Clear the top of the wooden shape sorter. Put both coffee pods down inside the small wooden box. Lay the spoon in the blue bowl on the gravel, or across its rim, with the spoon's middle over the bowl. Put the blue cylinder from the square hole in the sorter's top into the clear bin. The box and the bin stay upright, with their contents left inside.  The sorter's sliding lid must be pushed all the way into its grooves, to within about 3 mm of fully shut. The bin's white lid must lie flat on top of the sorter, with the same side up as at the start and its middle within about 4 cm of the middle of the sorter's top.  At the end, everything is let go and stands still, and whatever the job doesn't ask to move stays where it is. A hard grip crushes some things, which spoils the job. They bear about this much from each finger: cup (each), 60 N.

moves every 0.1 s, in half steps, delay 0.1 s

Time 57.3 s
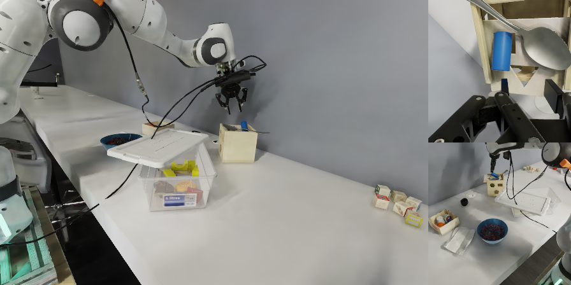C518 R527541483528594520404528500046e415475394

R532502501505506509500
R527504503505504509500
R523504505505504509500
R522506506505502509500
R521506505505502509500
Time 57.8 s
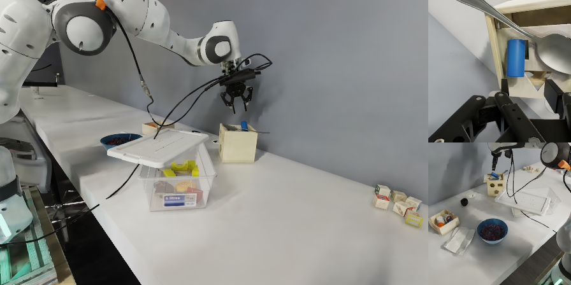C518 R531540480529594519404528504046e417478394

R521506505505502509500
R516508507505502509500
R510510510505500509500
R505512513505500509500
R503512514505498509500
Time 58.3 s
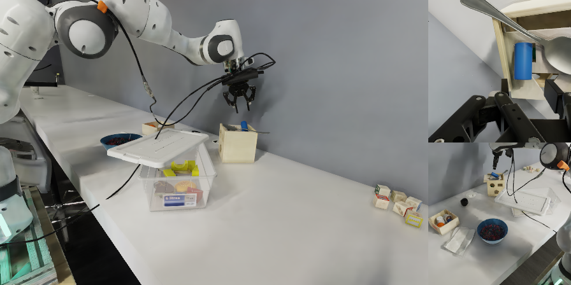C518 R534539479529594519404528506046e418479394

R503512514505498509500
R503510514505498509500
R506506515503498505500
R509496513
R510486510
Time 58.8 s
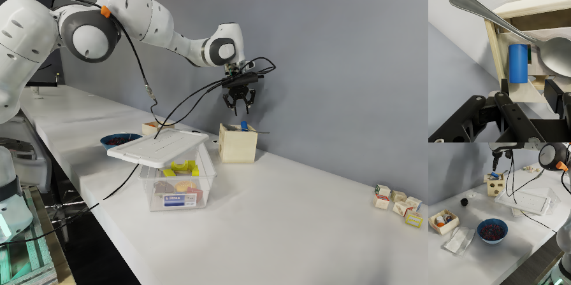C518 R533543480525595520403524507046e420481395

R507482505
R504484500
R501490497
R498498496
R496502497
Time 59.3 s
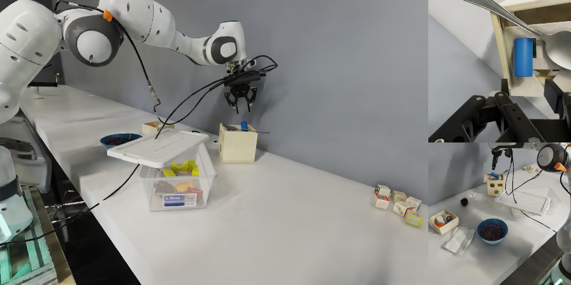C518 R535540481526594521403525506046e421483396

R496502497
R496502497
R496502497
R496502497
R496502497
R496502497
R496502497
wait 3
R501496497
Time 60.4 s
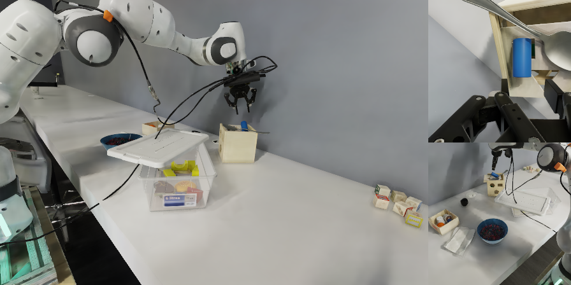C518 R534541481525594521403525506046e421483396

R501496497
R504522500501500502500
R509542504
R513556507503498501500
R517560511
R518546513
R521538513
R521530513
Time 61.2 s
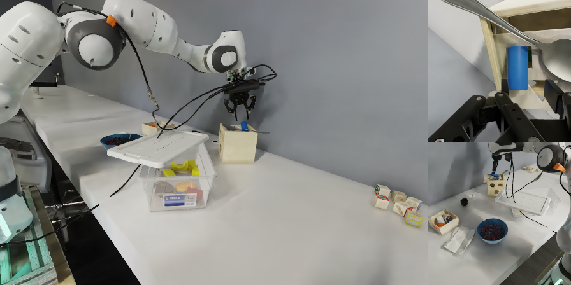C518 R534549481523595521403522505046e422485396

R521528513
R524528514
R524528514
R524522514
R524522514
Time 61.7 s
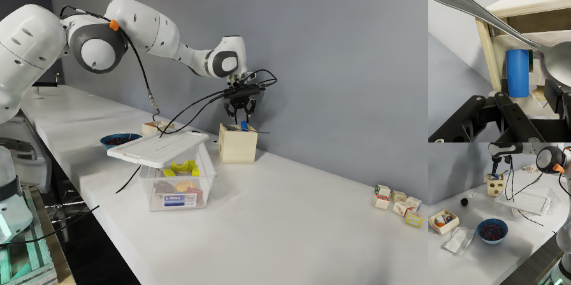C518 R535553481522595522402522505046e423486396

R524522514502498495500
R524518514502498495500
R524514514502498495500
R524510514502498495500
R526506513501500493500
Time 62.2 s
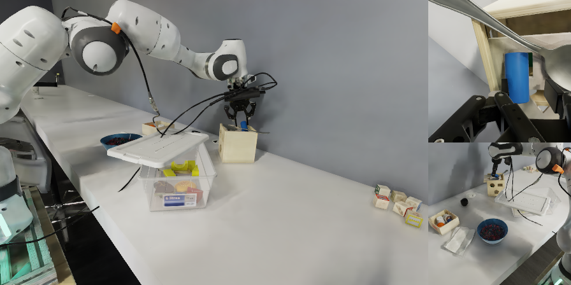C518 R535555482521595522402521505046e424487396

R526504513501500493500
R526504513501500493500
R523504513502500495500
R519504510
R514500504
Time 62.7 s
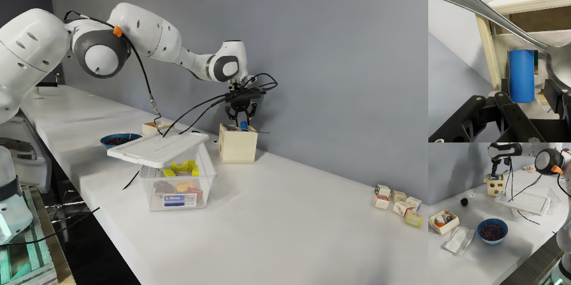C518 R536556483523595522403522504046e424489397

R509498500
R504496498
R499496498
R496498497
R496500497
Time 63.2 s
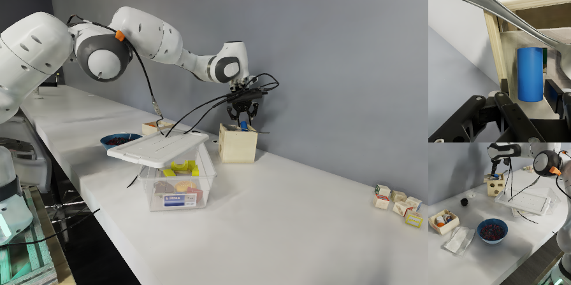C518 R538556484524594523403524505046e425491398

R496500497
R496500497
R496500497
R496500497
R496500497
R496500497
R496500497
R496500497
R496500497
R496500497
R496500497
R496500497
R496500497500500500460
R496500497500500500460
R496500497500500500460
R496500497500500500467
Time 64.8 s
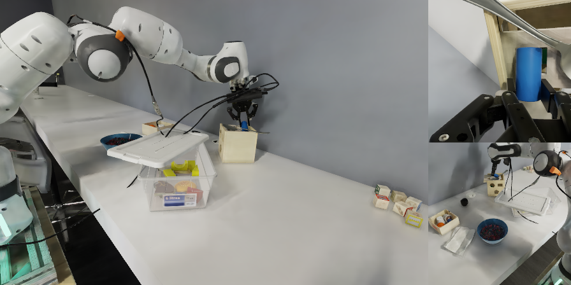C518 R538556484524594523403524505030e425491398

R496500497500500500472
R496500497500500500472
R496500497500500500472
hold
hold
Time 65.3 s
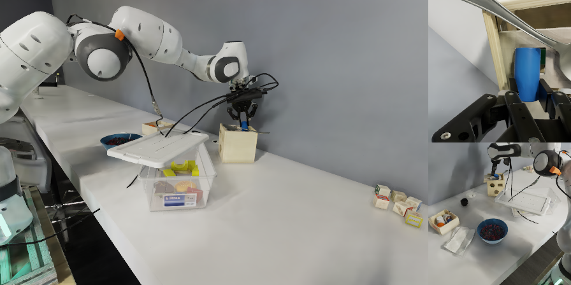C518 R538556484524594522403524504028e425490398

hold
hold
R501452502
R501404502
R486398475502512504490
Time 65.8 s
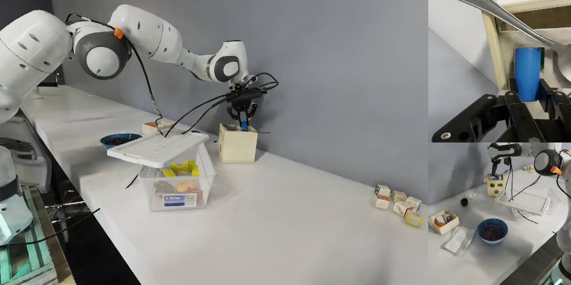C518 R538554483525594522403524504028e424489397

R471410452500522509490
R468442449501524511490
R457478435501528513490
R448500426500532516490
R443510422500536516490
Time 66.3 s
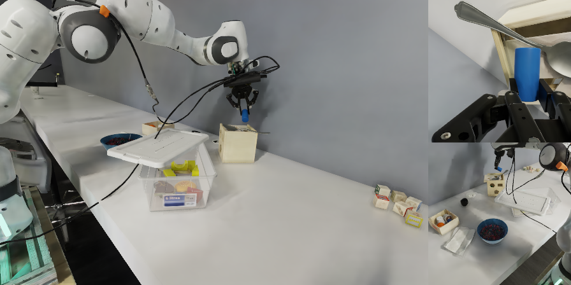C518 R535541474525595520404522515028e420480393

R441508418501538513490
R440504416501540513490
R443500422501538511490
R443500422501540511490
R444498423502540508490
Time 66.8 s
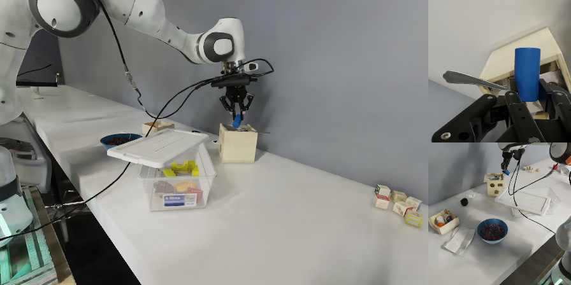C518 R527544458519597513408513536028e412470386

R449498432502538508490
R449498432502538508490
R449496432502538508490
R453496439504536507490
R453494439504538507490
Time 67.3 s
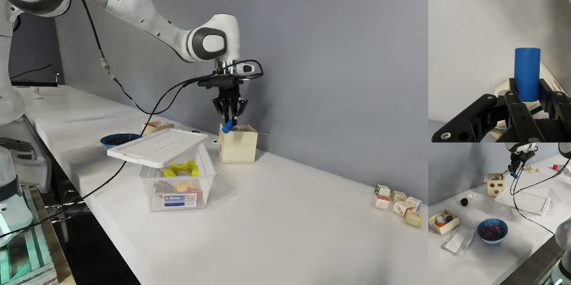C518 R518546441514599508418507557028e403462381

R455494438502538508490
R457494444501536506490
R455494443501536506490
R452494442502536508490
R454492445502534508490
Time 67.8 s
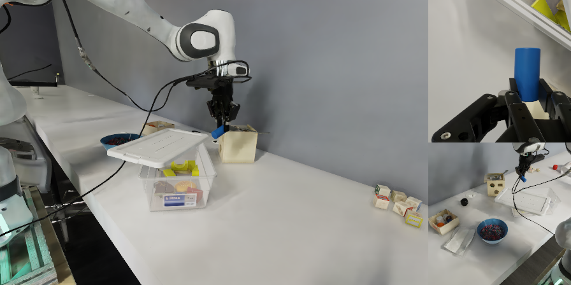C518 R510548425509599505433503575028e395456378

R455492443502534508490
R454492441501536511490
R451492440501536511490
R450492438501534511490
R450492438501532511490
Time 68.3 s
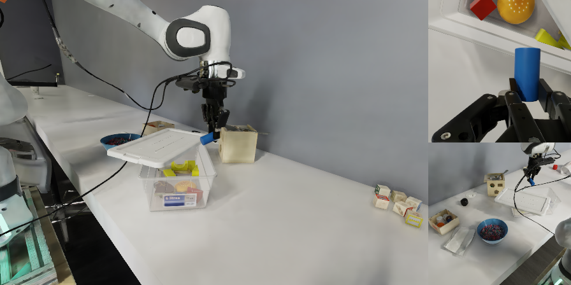C518 R503550410505600503452500588028e388453376

R450492443501530511490
R460488460500524509490
R466488471501522506490
R472486479501518506490
R476486486501516506490
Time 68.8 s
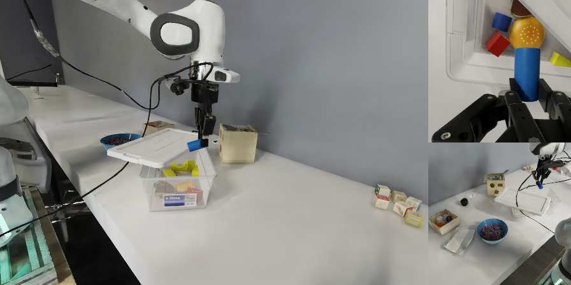C518 R495551396500600502469498595028e381450375

R483486489501514506490
R486486496502510504490
R491486500502508504490
R493484504502506504490
R495484507502506504490
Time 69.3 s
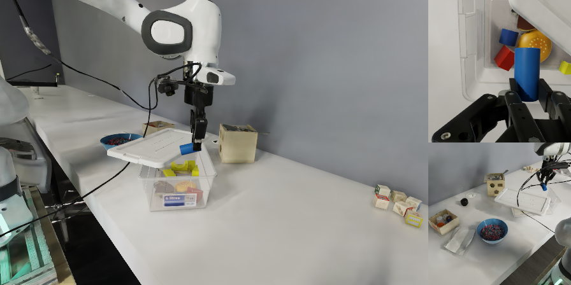C518 R491552389497600502477497597028e378450374

R495484507502506504490
R498484508502506504490
R500484512
R502482517
R504482520
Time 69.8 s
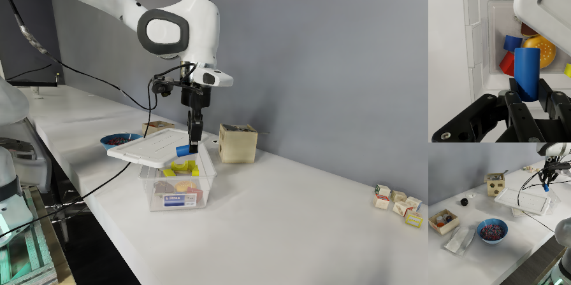C518 R489552386496600503481497598028e377449374

R506482524
R506482524
R506482524
R508482523
R510484522
R510490518
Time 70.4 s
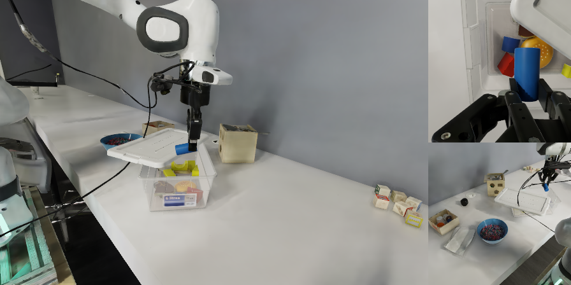C518 R488551387496600503482496598028e376449374

R508496510
R506502503
R506506499
R505508497
R505508497
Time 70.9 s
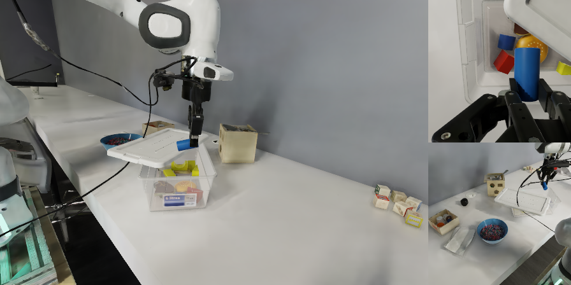C518 R489549389496600503481496598028e377449374

R504506498
R504502498
R504500498
hold
hold
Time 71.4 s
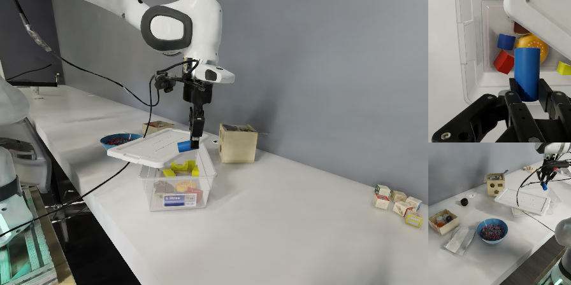C518 R489550389495600504481496598028e378449374

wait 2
R499530498497500495490
R500560500497502490490
R501586502495502487490
R496604502496500489490
R494602501495500491490
R496588500494498494490
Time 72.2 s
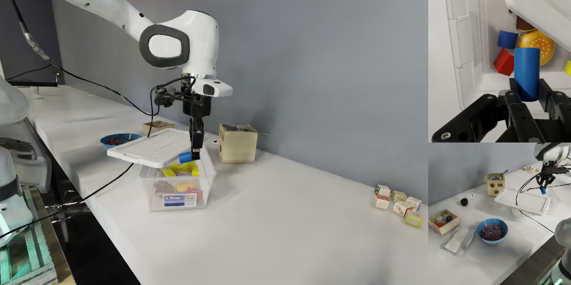C518 R490560390498600504482496598028e380450374

R497572499494498494490
R499550498496498493490
R499540498497498495490
R499534498497498495490
R498532496497498495490
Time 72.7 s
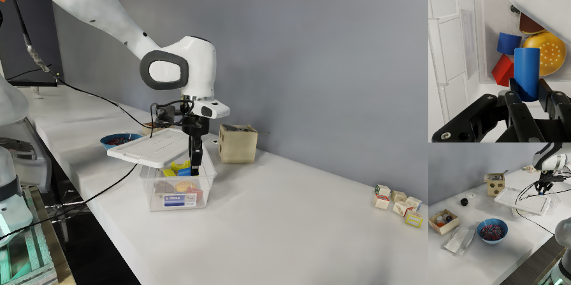C518 R490572390499600503482496598028e385452374

R498530496496498493490
R498528496494498494490
R498526496494498494490
R496526497495498496490
R496524497497498495490
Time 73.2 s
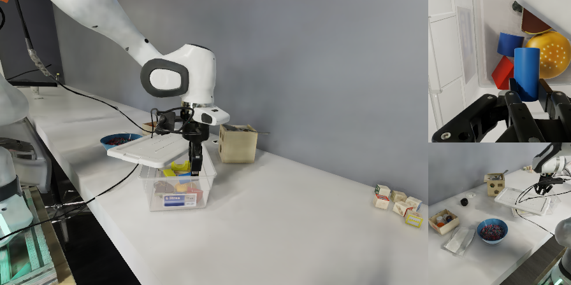C518 R490576390499600503482497598027e387452373

R496518497497498495490
R498514496497498495490
R498508496496498493490
R496506497496498493490
R496506497496498493490
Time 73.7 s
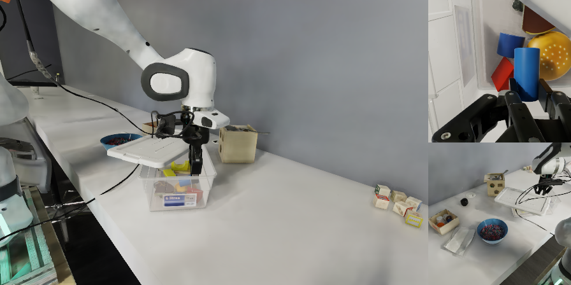C518 R490577390499600503483496598028e388453373

R495506496495498496490
R494504497
R495502498
R496498497
R496496497
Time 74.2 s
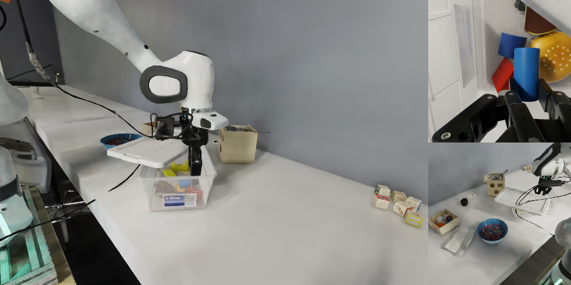C518 R490579390500600502482498598028e388453373

R496494497
R496494497
R497494499
hold
hold
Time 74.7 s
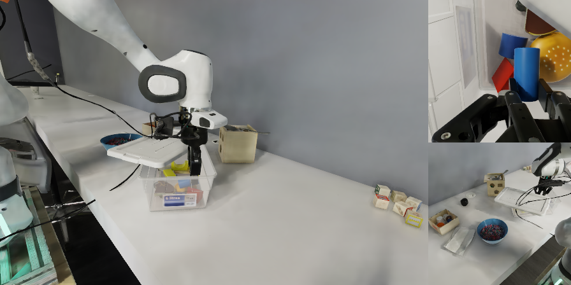C518 R490578390501600501482499598028e387452373

hold
R498502501500500500514
R500500500500500500512
R500500500500500500512
R501500502500500500505
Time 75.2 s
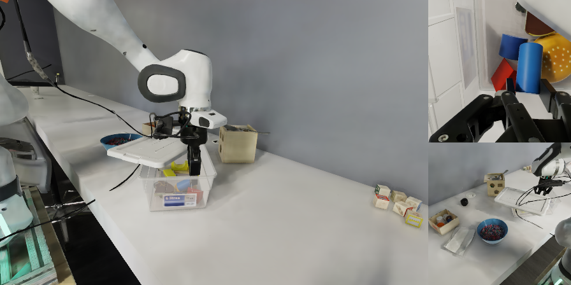C518 R490578390501600501482499598037e387452374

hold
hold
hold
hold
hold
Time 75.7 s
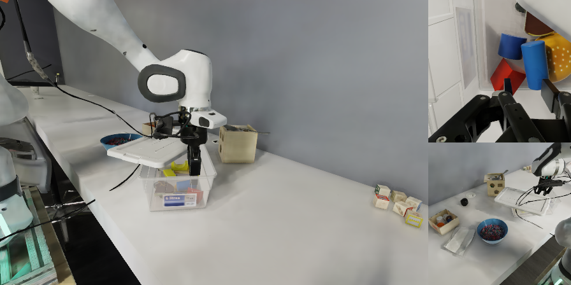C518 R490578390501600501482499598039e387452374

hold
hold
R500452500
R499404498
R500360500
R497334504
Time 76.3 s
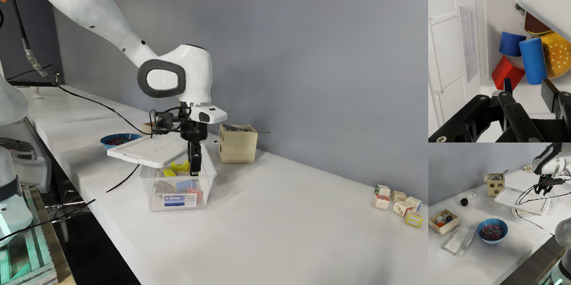C518 R490573389502600500482500598039e384451374

R504364520503484501500
R511404537503470501500
R518452554504454503483
R526482563502446504483
R534496566500442504486
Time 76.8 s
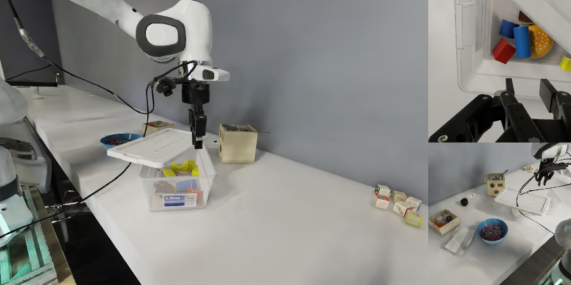C518 R492551393506600499470503595031e375449375

R539500567499440503495
R546500566497440504500
R549500564496440502500
R549498564496440502500
R549498564496438502500
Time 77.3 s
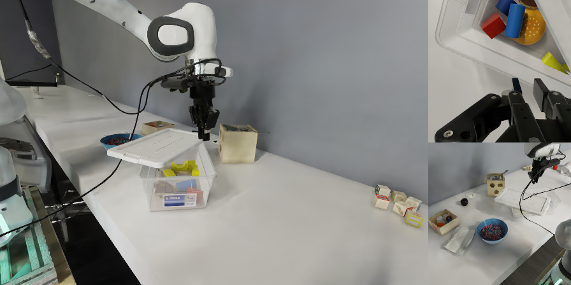C518 R496549405508600499439506579021e379450377

R548498563496438502500
R548498563496438502500
R548498563496440502500
R548498563496440502500
R548500563496440502500
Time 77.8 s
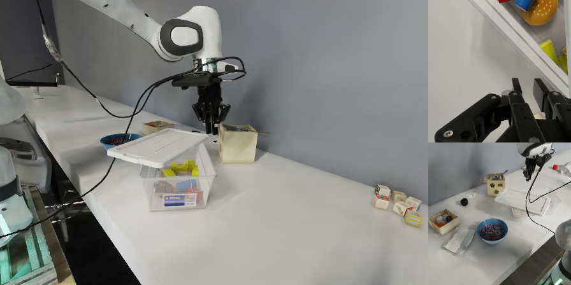C518 R502548416512599499416511553021e385452378

R548500563496438502500
R548500563496438502500
R548500563496438502500
R548500563496440500500
R548500563496440500500
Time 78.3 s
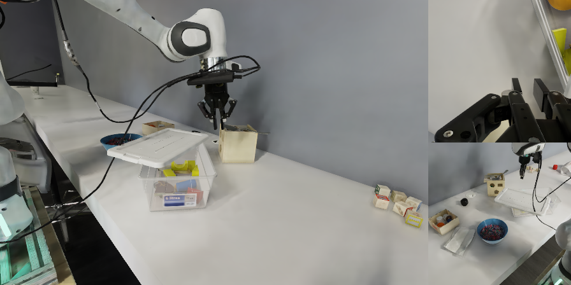C518 R508546427515599500403515520021e391454380

R548500563496440502500
R548500563496440502500
R548500563496440502500
R551500563496440502500
R549500564496440502500
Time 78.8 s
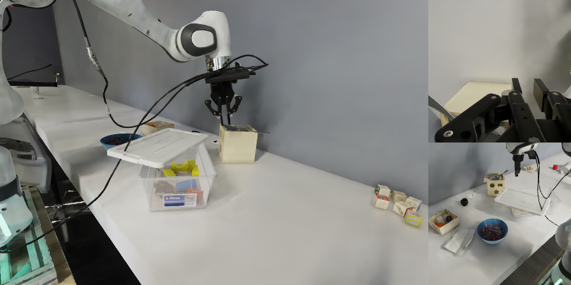C518 R514544437518598502403518485021e397458382

R550500566496440502500
R552500570496440502500
R555500570496440502500
R557500574496440502500
R557502574498440501500
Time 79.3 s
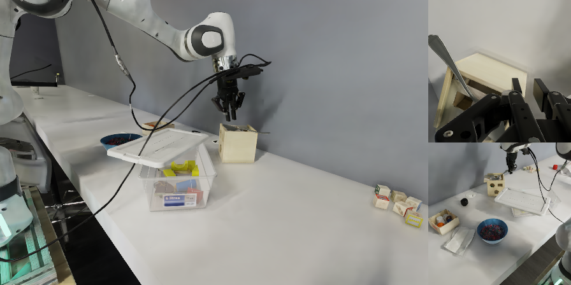C518 R520542449520598504415519451021e404463385

R548506554499456503500
R545506548500460504500
R544506542500462504500
R542504543499462503500
R534506534500472504500
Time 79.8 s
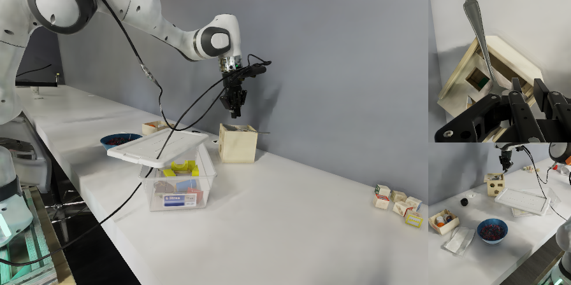C518 R525541459520598507431519430021e412470388

R533506530500474504500
R530508525500476504500
R529506523502478504500
R526508522503480505500
R524508519503480505500
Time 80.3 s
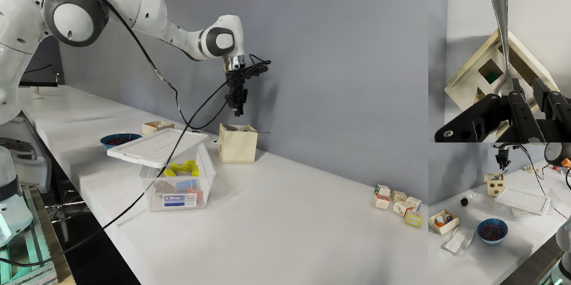C518 R528541464520598508441519421021e416474391

R524508519501482506500
R524510519500482504500
R521510513502486504500
R518512508503490505500
R514512501503492505500
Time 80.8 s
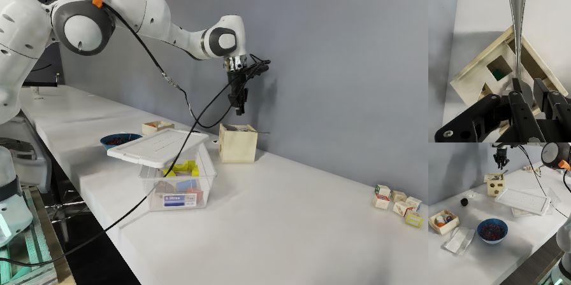C518 R530540467520598509448518417021e418478393

R515512498503494505500
R512512498503494505500
R511512499503494505500
R511510499503496505500
R509504500
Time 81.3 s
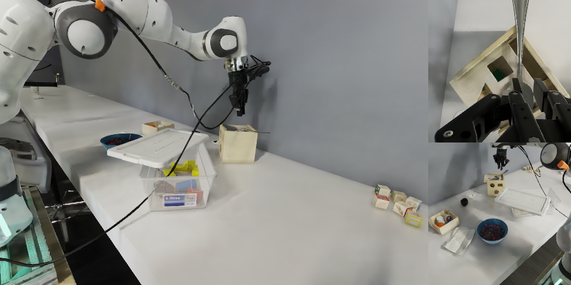C518 R531541467518598509450518415021e419479393

R506498499
R503494501
R498494501
R496496502
R496498500
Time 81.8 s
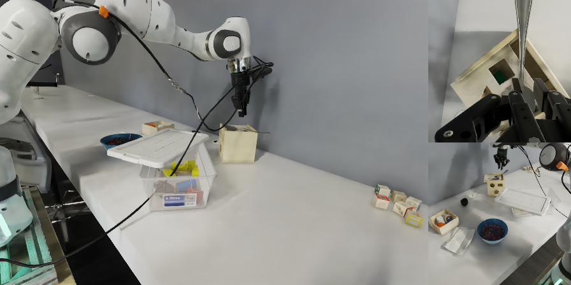C518 R532542467517598511450518415021e421482394

R496500500
R496502497
R496502497
R496502497
R497502499
R496502497
R496502497
R496502497
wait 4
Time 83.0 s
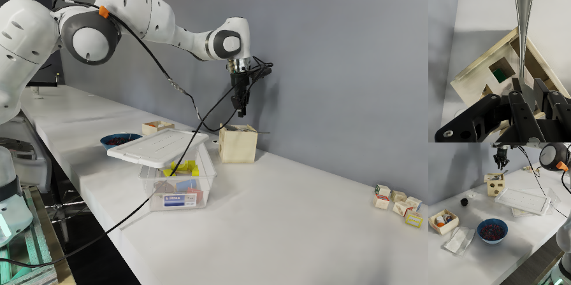C518 R532542468517598511450518415021e421482394

R499496498
R499496498
R499496498
hold
hold
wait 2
